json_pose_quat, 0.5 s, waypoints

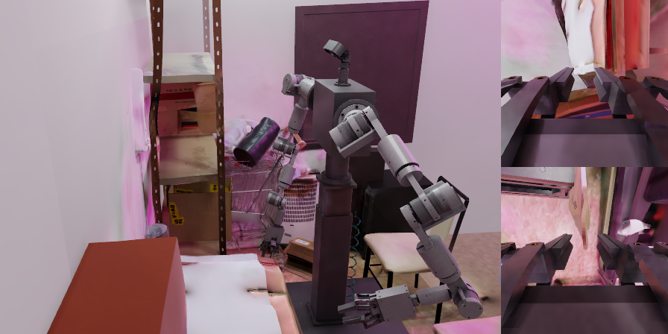R 190 -386 -285, 25 0 -97, 97 0 25, 38. L 106 690 164, 89 -25 -38, -36 10 -93, 31. Camera 514 1774 1060, -10 -93 -34, -99 11 0
{"right": {"position": [0.190, -0.386, -0.285], "rotation": [0.092, 0.701, 0.701, 0.089], "gripper": 0.038}, "left": {"position": [0.106, 0.690, 0.164], "rotation": [0.339, -0.502, 0.660, -0.444], "gripper": 0.031}}

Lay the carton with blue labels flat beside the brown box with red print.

{"right": {"position": [0.183, -0.386, -0.286], "gripper": 0.040}, "left": {"gripper": 0.032}}
